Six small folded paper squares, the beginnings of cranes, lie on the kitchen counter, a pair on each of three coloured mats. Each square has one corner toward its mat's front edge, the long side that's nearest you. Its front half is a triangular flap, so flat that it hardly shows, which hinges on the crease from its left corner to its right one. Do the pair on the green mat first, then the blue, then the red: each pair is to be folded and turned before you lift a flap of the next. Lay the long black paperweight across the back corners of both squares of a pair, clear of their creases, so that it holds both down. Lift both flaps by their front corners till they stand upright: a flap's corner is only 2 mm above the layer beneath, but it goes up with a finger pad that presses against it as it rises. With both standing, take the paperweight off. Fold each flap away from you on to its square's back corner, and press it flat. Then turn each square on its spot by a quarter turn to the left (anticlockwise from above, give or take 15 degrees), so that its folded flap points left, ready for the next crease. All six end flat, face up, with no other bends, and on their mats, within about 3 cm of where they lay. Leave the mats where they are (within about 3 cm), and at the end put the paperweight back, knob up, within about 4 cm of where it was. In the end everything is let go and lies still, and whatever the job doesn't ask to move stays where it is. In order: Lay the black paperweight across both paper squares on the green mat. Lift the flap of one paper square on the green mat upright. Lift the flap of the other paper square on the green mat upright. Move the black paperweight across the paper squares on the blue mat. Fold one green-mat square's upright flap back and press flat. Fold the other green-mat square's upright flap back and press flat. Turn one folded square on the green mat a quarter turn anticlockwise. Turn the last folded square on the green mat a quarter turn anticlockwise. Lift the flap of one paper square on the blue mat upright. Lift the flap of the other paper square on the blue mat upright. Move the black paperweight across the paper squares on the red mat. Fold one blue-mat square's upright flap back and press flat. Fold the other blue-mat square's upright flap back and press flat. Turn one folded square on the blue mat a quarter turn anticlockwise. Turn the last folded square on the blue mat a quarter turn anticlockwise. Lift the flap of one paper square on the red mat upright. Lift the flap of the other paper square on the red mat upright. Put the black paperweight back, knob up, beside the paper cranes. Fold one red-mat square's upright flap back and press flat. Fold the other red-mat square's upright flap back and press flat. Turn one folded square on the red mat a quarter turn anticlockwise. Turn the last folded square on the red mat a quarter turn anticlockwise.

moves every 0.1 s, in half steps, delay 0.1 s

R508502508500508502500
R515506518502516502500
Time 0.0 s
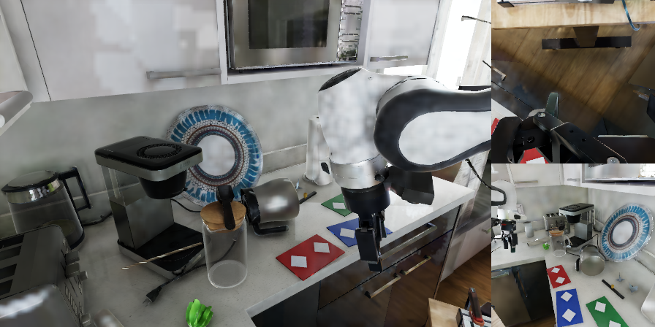C522 R564595355530595496453511412088e653512313

R535512547503540507500
R550518570504560511500
R563528604507580516500
R571534624509592516500
R566542639511596517500
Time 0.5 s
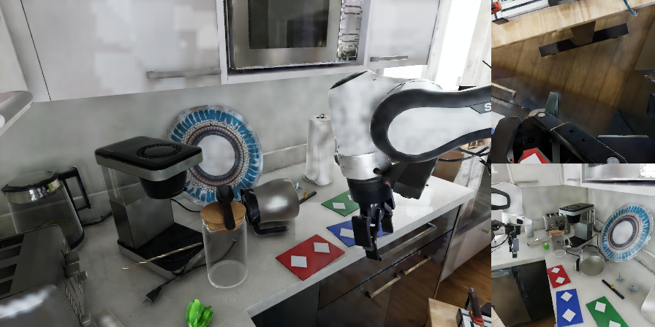C522 R571598366524596489430509429088e653513311

R556548647513596513500
R542552656514592511500
R528556662513588507500
R514558671512582503500
R504560677510578500500
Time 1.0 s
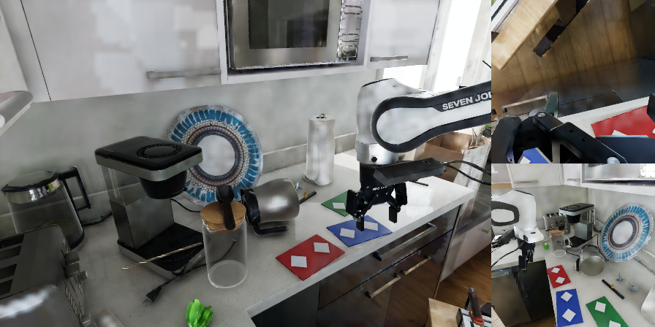C522 R580606393507599487402504480088e648511312

R490556688508572500500
R482554695509570498500
R471550700506566499500
R461548704506562499500
R451542706504558499500
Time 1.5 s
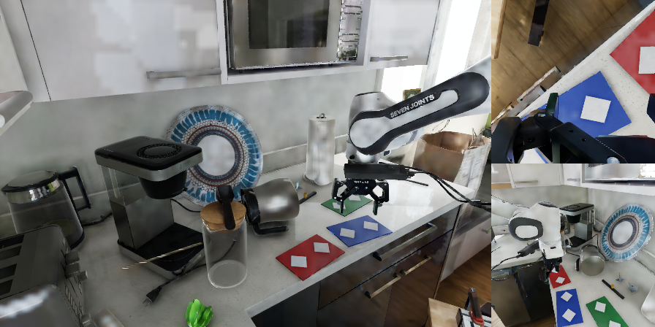C522 R580616425501600493403502523088e632509330

R446538709504556499500
R439532712504552499500
R435528713504548499500
R431522714504544499500
R429518714502542498500
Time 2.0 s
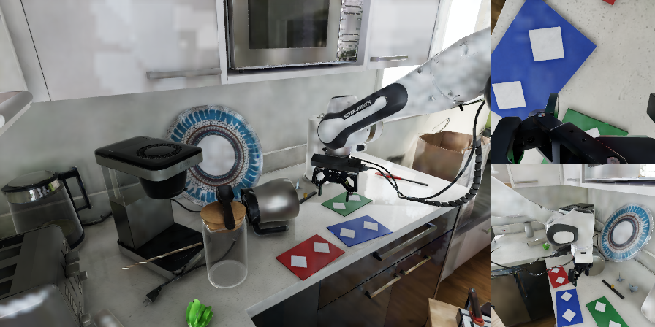C522 R571622459499600498415500553088e615516356

R431514694500538498500
R435510676498532498500
R447508638498524498500
R459504604498518498500
R473500566498512500500
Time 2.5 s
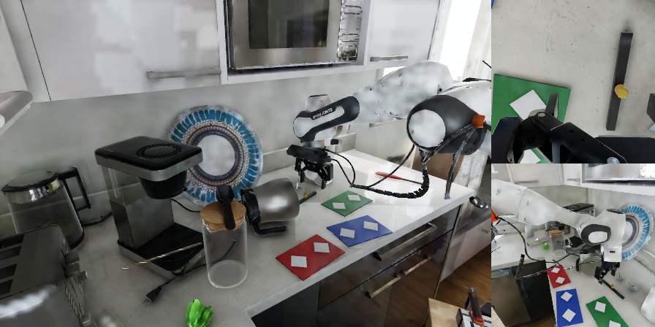C522 R561625488500600501427500568088e603532377

R485494540498508502500
R491490523496506501500
R497488514496506501500
R498488510496504501500
R496492507
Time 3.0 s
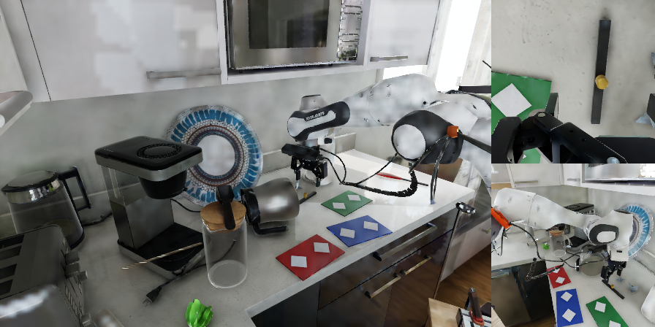C522 R559626494501600501428500570088e600539383

R499494506
R499498506
hold
hold
hold
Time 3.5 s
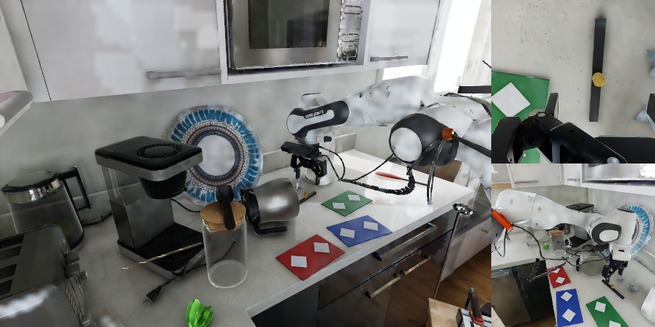C522 R558625495500600499429501571088e600540384

hold
hold
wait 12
R498498498502500500468
R497498497502500500468
R495508497500500500472
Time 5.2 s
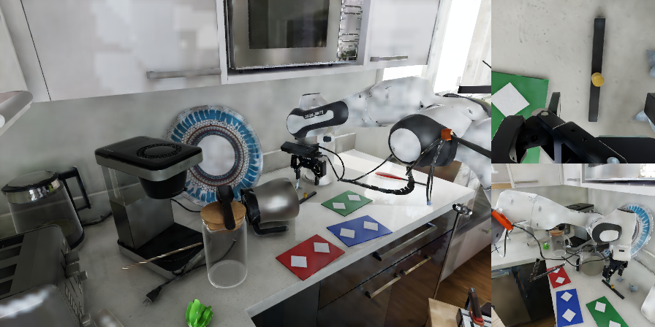C522 R558625495500600499429501571079e600541385

R493520496500500500482
R495544497500502500492
R494568499
R495584503
R494592507
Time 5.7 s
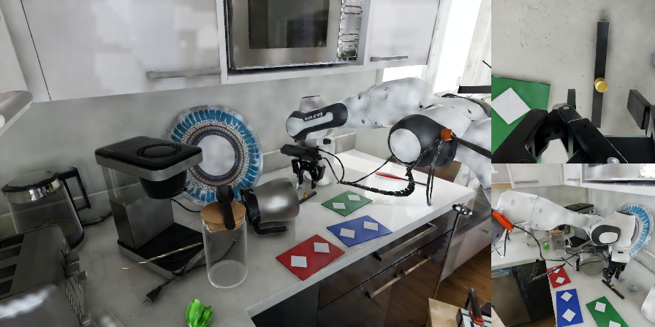C522 R558629494501600498430502571056e600541385

R494578507
R492560507
R490536508
R490520508
R490512508
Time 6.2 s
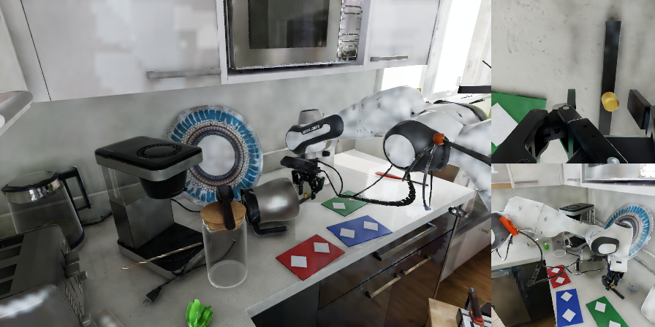C522 R559639494501600498430503571056e598544386

R492510508
R492510507
R492510507
R493510505
R495510503
R498508502
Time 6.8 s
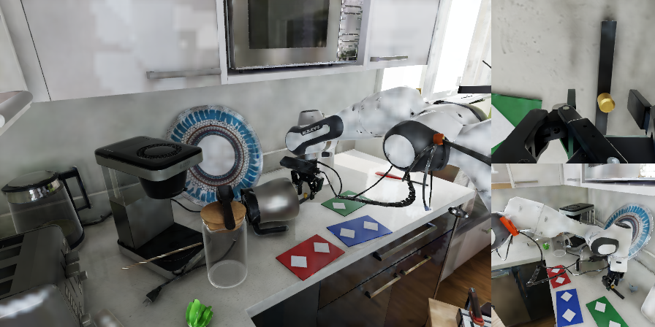C522 R558640495501600499430501571056e598544386

R500504502
hold
hold
hold
hold
R498498502500500500460
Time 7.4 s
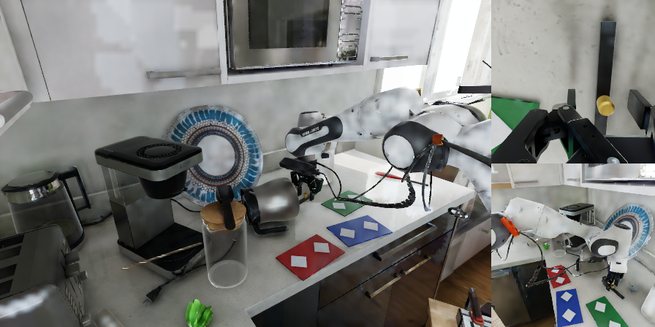C522 R557641495500600500430501571056e598544387

R495498505500500500460
R495498505500500500460
R495498505500500500460
R495498505500500500468
R497498505500500500478
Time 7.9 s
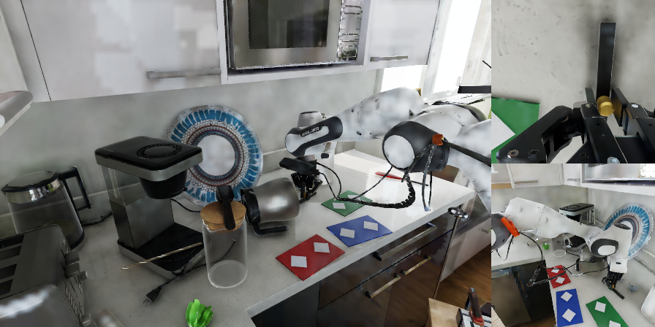C522 R557641495500600500430501571019e598544387

R497498505500500500484
R497498503500500500485
R497486503500500500485
R500472502
R500442500
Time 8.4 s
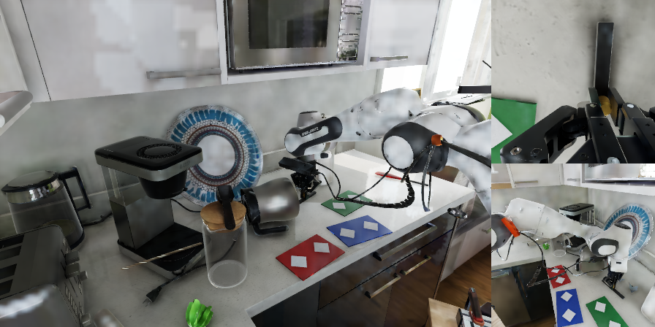C522 R557641496500600500430500572016e598545387

R503416497
R516412493
R529418490
R569442484498506498490
R603464479497510497490
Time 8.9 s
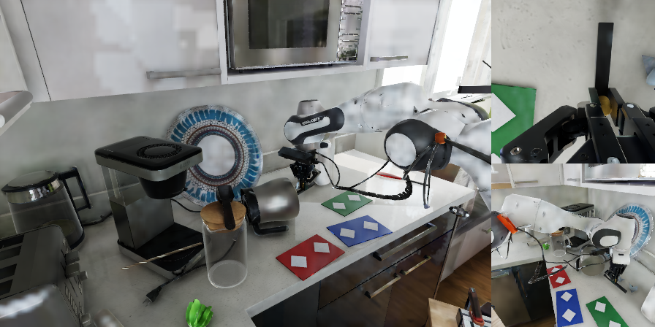C522 R556630497499600501430499572016e599542386

R646480470497514497490
R677490459497516497490
R676500455498514500490
R662508452498512502490
R615514451500506502490
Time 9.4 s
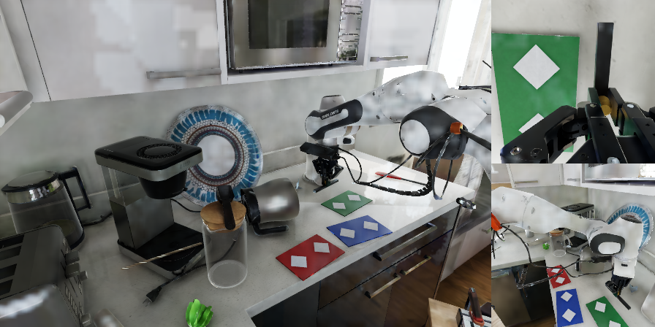C522 R581628498501600500439501579016e606536384

R573518455
R535510461
R514502466
R506494471
R506490475502494502490
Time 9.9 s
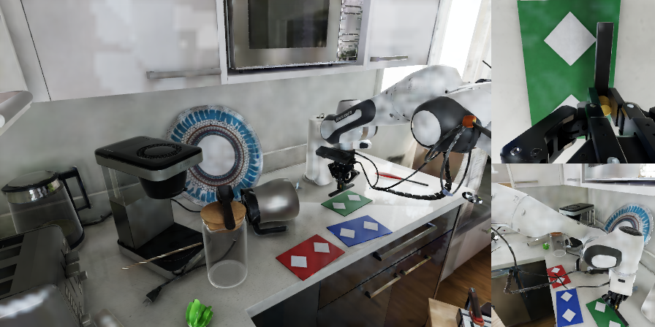C522 R593632495502600500442501582016e610532381

R506492475
R507500477
R508508481
R506512489
R504512499
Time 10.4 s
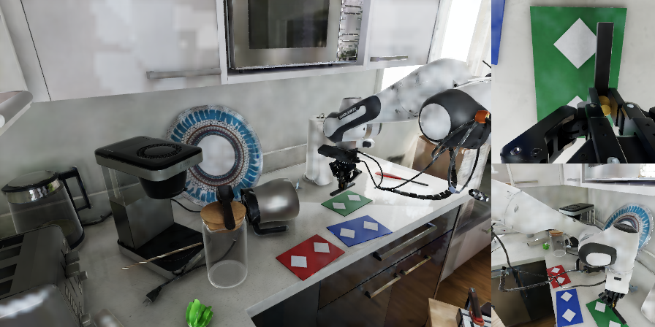C522 R593629492500600500440500580016e611529378

R501506504
R501502506
R498500508
R498500508
R498500508
R498500508
R498500508
R498500508
R498502508
R499502506
R501502504
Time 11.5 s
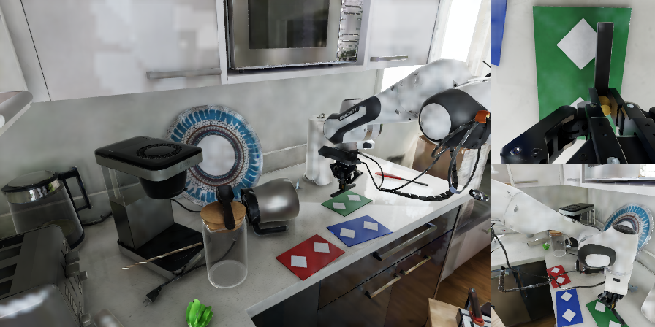C522 R594630491500600500440500580016e611529378

hold
hold
hold
hold
R501500496
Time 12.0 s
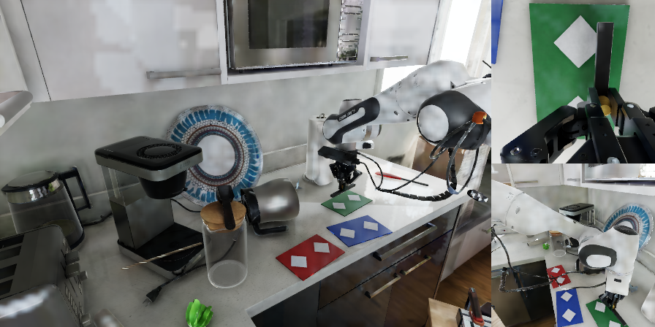C522 R594631492501600501440500580016e611529379

R501512496
R501522496498502502490
R501522496
R503526497
R502526498
R502524500
R502518502
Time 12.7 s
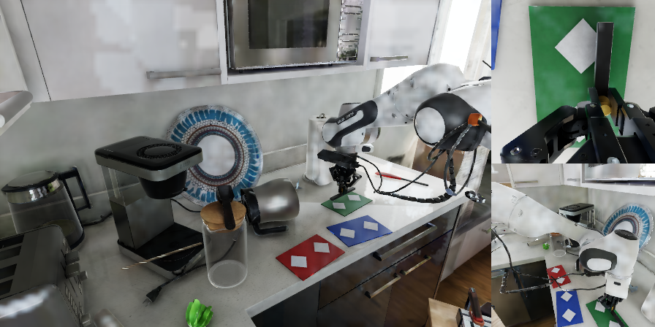C522 R593634491500600498441502581016e610531380

R502518502
R502518502
R502516502
R502518502
R502518500
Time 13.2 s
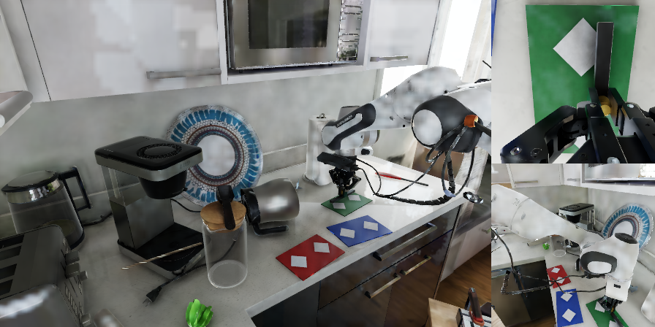C522 R594637492501600498441502581016e610532381

R502514500
R502510500
R502506498
R502504498
hold
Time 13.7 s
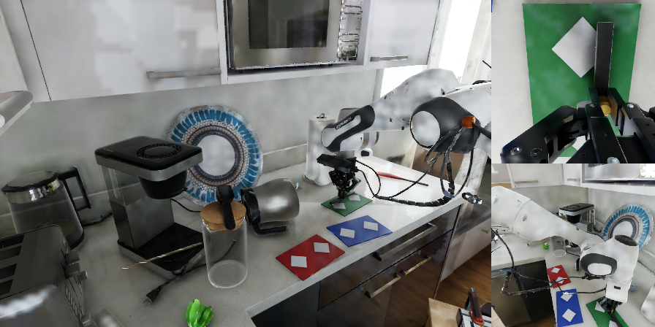C522 R594639492501600498441502581016e609532381

hold
R503504497
R501504494
R499500494
R497496493
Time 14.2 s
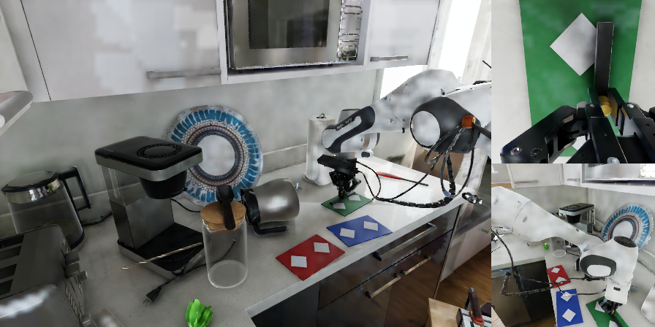C522 R594639492501600500442501581016e610532381

R497496493
R497496493
R499496496
R501496496
hold
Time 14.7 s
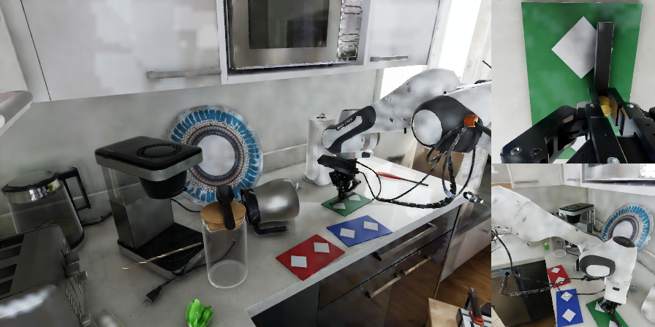C522 R594639492500600500441500581016e610532381

hold
hold
hold
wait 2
R500500500500500500540
R500500498500500500540
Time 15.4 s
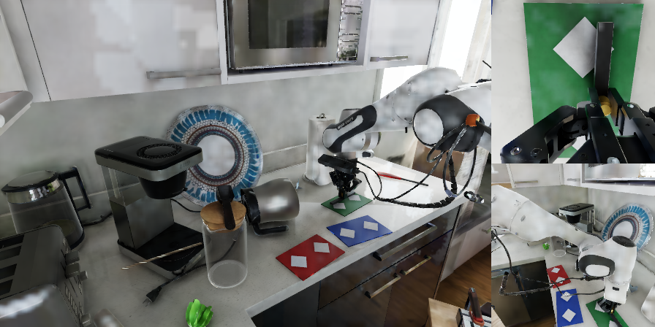C522 R594639491500600500441500581017e610531380

R500498498500500500540
R500500498500500500540
R506502491500500500540
R512504484498502498540
R501504476500502498533
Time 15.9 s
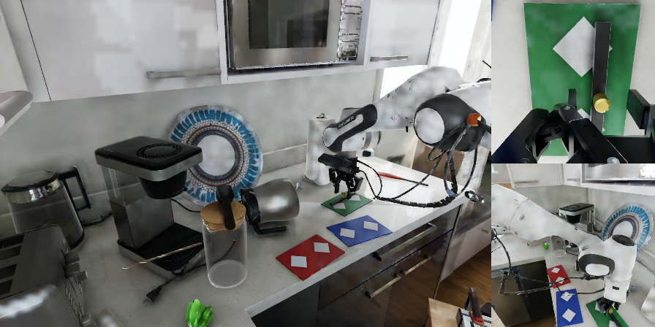C522 R594638491499600500441500581059e610531380

R488504469502500500524
R465512455504500501515
R445522441506500501506
R448528446
R462532457504504501500
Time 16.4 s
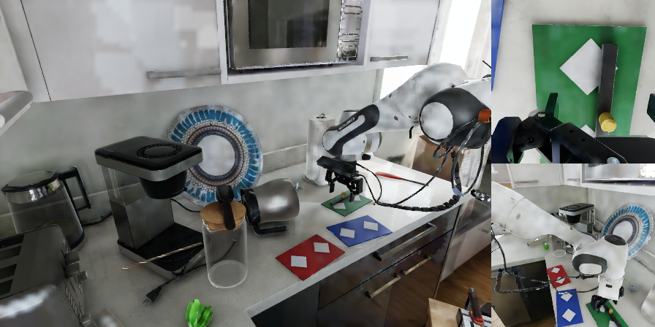C522 R589639486498600502440497580088e610528377

R483526476
R496522489502506498500
R501514496500506498500
R500510498500506500500
R498506500
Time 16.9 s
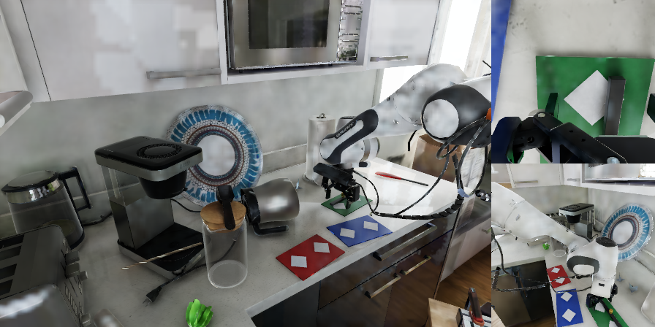C522 R586643482497600503439496579088e609527374

R498506500
R498506500
R498506500
R498506500
R500504500
R500504502
hold
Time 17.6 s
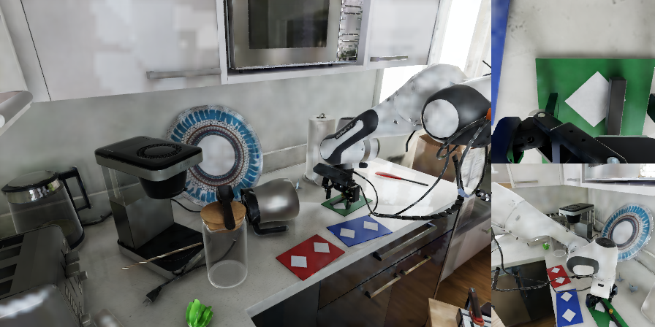C522 R586644482497600503441496581088e609527374

hold
hold
hold
hold
hold
hold
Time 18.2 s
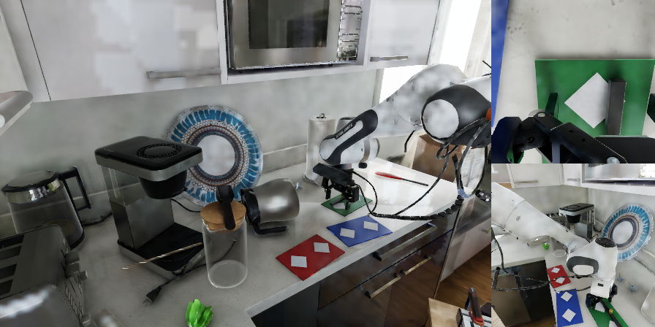C522 R586644482497600503441496581088e609527374

hold
hold
hold
hold
R498498502500500500484
R498498502500500500484
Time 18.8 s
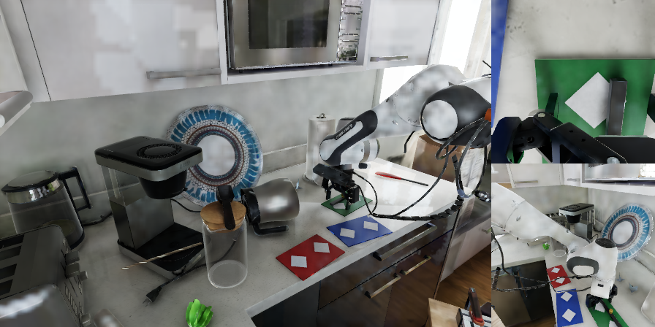C522 R586644482497600503441496581086e609527375

R497492503502500500488
R497486505
R496482507
R496476507504500501500
R496478507
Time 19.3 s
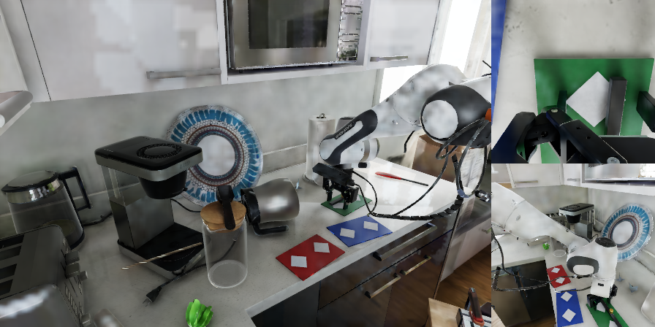C522 R586643483497600504441495581072e609527374

R497480503
R498484500
R498486498
R498486498
R498488498
R500488498
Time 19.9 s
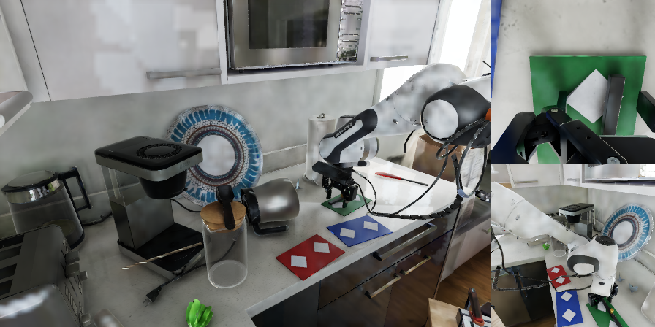C522 R585642484497600505441494581072e609527374

R501492496
R501496496
R503500495
R503502495
R504504493
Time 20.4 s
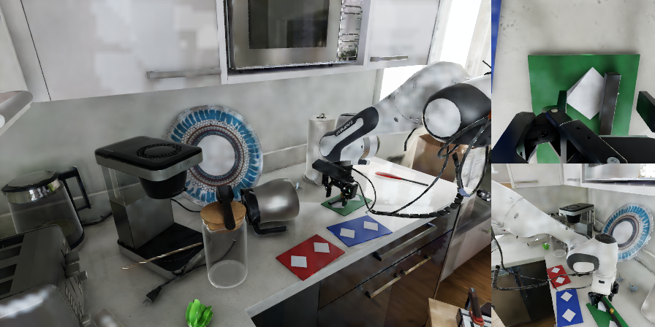C522 R585640484496600506442493581072e609526374

R504504493
R504504493
R503502495
R501500496
hold
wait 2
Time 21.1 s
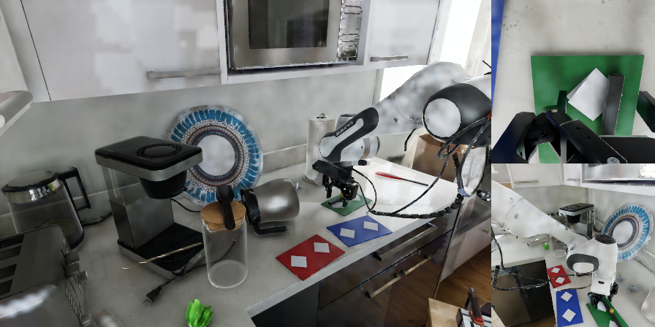C522 R585641483497600506441494581072e609526374

hold
R498502500500500502516
R498506500500500502516
R498512502498498500512
R497518503
R497518505
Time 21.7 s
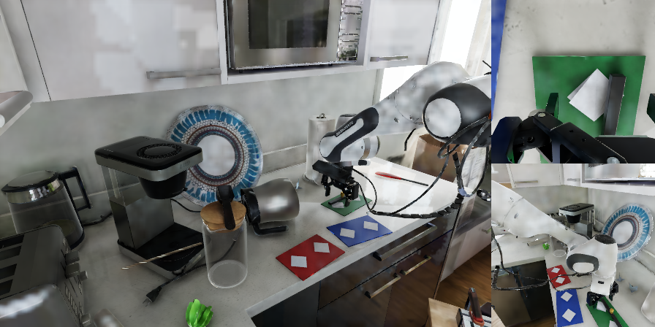C522 R585641483497600505441494581088e609526373

R498516508
R498516508
R498514510
R498512510
R500512510
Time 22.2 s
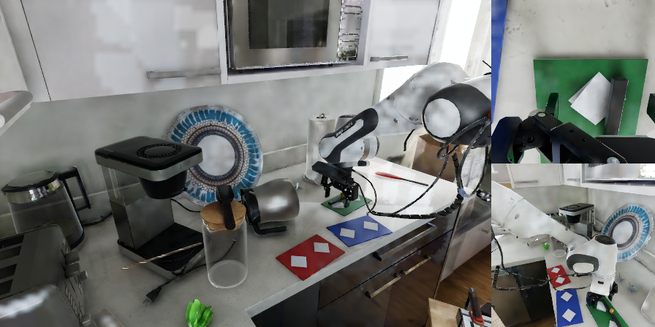C522 R585642482497600504441495581088e609526374

R499508512
R497502512
R497498514
R497498512
R498498508
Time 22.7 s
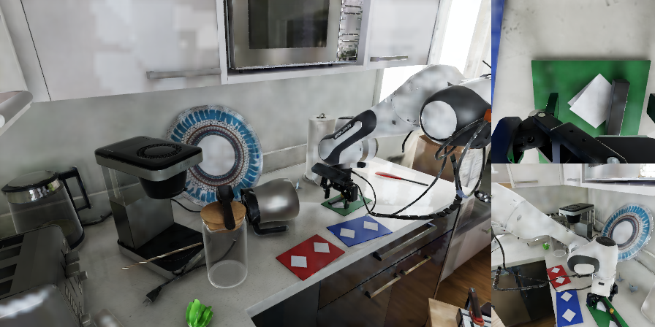C522 R585643483498600504441495581088e609527375

R499500504
hold
hold
hold
hold
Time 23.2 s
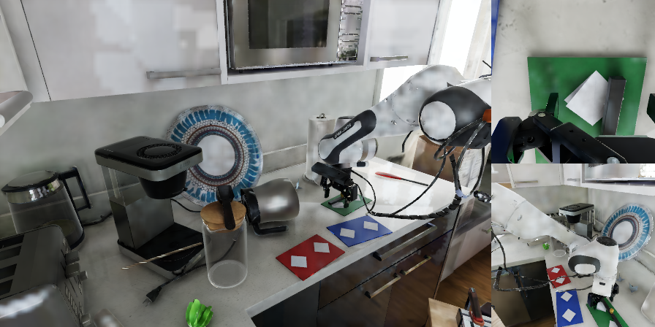C522 R585643484498600504441495580088e609527375

R500500500500500502483
R500500498498500502483
R498492502500500502487
R497484505502500502500
R494476507503500503500
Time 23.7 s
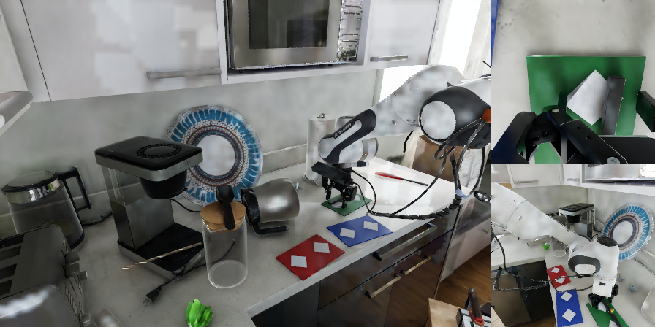C522 R585643484497600505441494580071e609527375

R494472509505500503500
R497476505
R498480500
R499486496
R499488494
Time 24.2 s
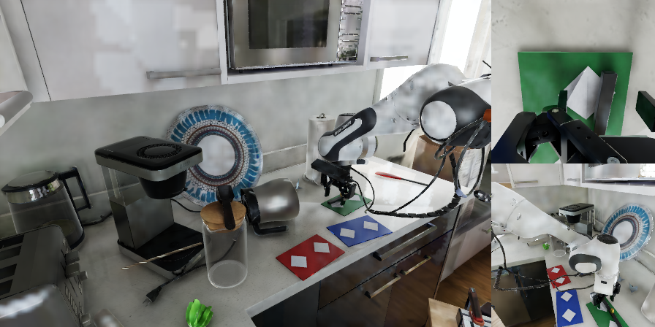C522 R584641486496600507441492580071e609527375

R499488494
R499488494
R500490492
R502492492
R502498490
R502502490
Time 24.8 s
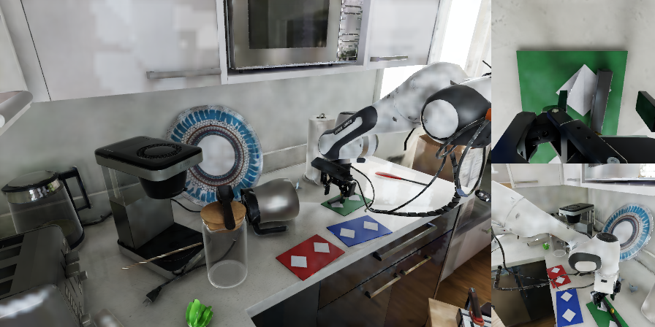C522 R584639487495600508441491580071e609527374

R502504490
R502504492
R501502494
hold
hold
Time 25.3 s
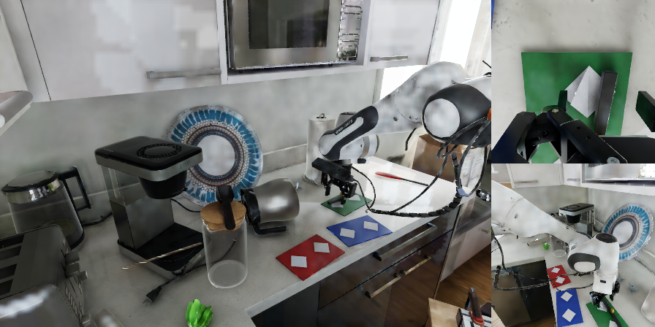C522 R584639486495600507441492580071e609526374

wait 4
R492492510504500499500
R486486519508500500500
R482484525512498501500
R482486525512498501500
R485490523510500500500
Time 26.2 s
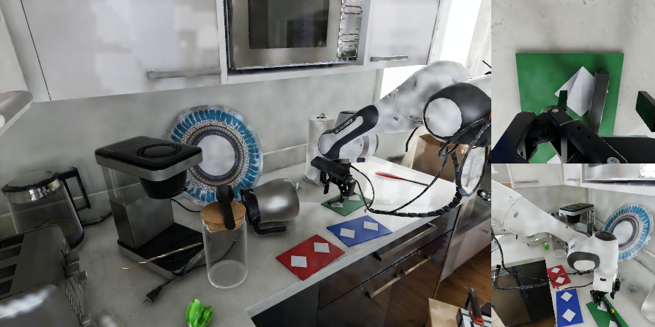C522 R582638487494599510440489579071e609526373

R487494522510500500500
R489494522508500500500
R492496517506500499500
R495498513
R495500511
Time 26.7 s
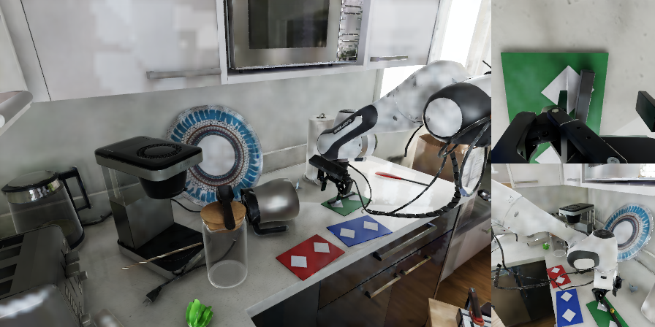C522 R581636489494599514440485578071e609526373

R498500510
R498500510
R498500510
R498502510
R498502508
R501502506
R501502506
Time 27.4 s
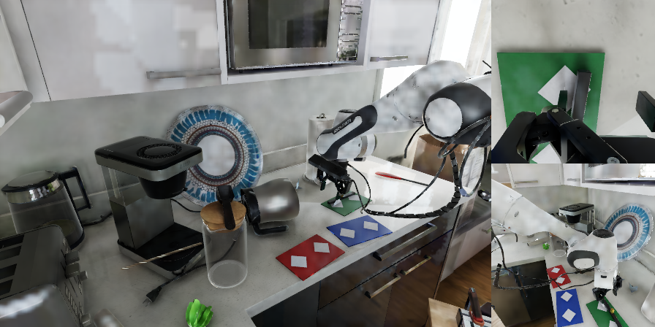C522 R580636490493599515440484578071e609526373

R503504507
R503504505
R503504505
R503502505
R501500504
R501500504
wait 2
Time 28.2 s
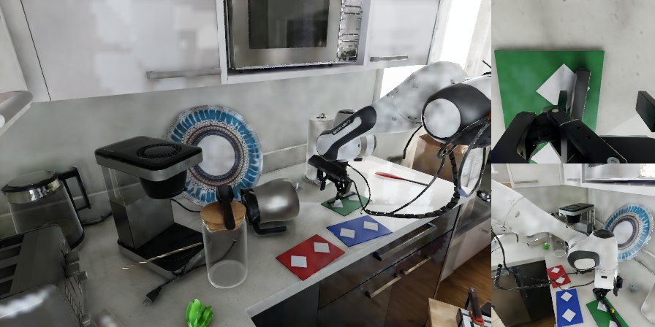C522 R580636491494599516440484578071e609526373

hold
hold
hold
R515498477500500500517
R533496454500500500517
R545496461498500500513
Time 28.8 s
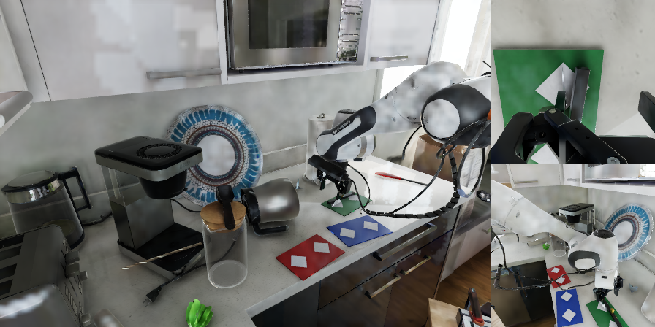C522 R581636491495599516440484578079e609526374

R552492470496500501500
R580492501490500500500
R607494525484498499500
R619512538480498498500
R614532551480498500500
